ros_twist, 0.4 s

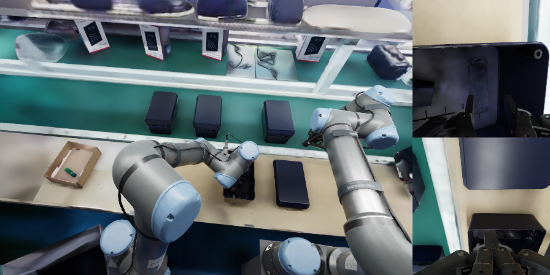R 411 -370 279, 0 37 -93, -100 0 0, 0. L 414 -124 61, 34 0 -94, 94 -1 34, 36. Camera -117 6 1022, 57 4 -82, 9 -100 2

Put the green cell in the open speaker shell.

right_twist: {linear: {x: 0.000, y: 0.000, z: 0.000}, angular: {x: 0.00, y: 0.00, z: 0.00}}
right_gripper: {position: 0.000}
left_twist: {linear: {x: 0.000, y: 0.000, z: 0.058}, angular: {x: 0.00, y: 0.00, z: 0.00}}
left_gripper: {position: 0.036}
